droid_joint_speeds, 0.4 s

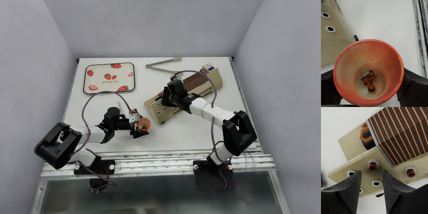R joints 37 89 60 -16 6 34, 331 -58 123, 62 33 -71, 12 -94 -33, 33. L joints -31 78 15 42 48 16, 194 45 89, 14 -96 -23, -99 -15 1, 66. Camera -189 -6 958, 50 -3 -86, -1 -100 3

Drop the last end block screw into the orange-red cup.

[0.00, 0.00, 0.00, 0.00, 0.00, 0.00, 0.60, 0.00, 0.00, 0.00, 0.00, 0.00, 0.00, 0.54]
